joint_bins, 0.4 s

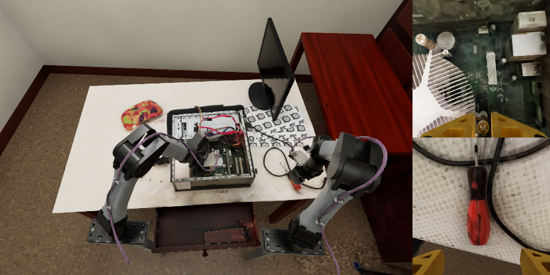R joints -20 112 51 -30 0 -47, 268 -410 80, -1 0 -100, 45 -89 -1, 53. L joints -39 128 64 -4 22 44, 293 -6 63, 3 -51 -86, -100 -5 0, 7. Camera -110 -12 1003, 52 3 -85, 5 -100 0

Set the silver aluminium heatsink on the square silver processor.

128 128 128 128 128 128 148 128 127 128 127 127 129 0
